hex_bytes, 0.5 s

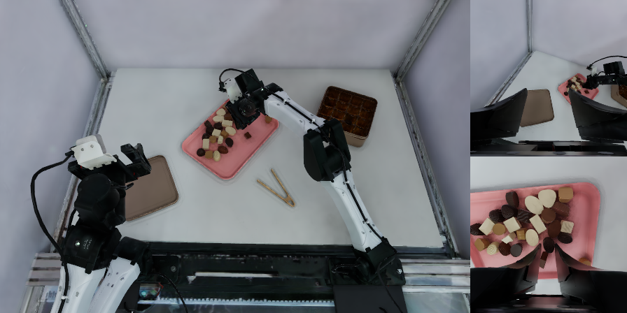R 6 908 673, -42 83 37, 68 1 73, 26. L -283 649 396, -20 7 98, 95 -21 21, 90. Camera 946, -1 86 51, 100 1 0

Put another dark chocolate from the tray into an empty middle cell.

8F89AF4226F586F97CE73800800800800800800000
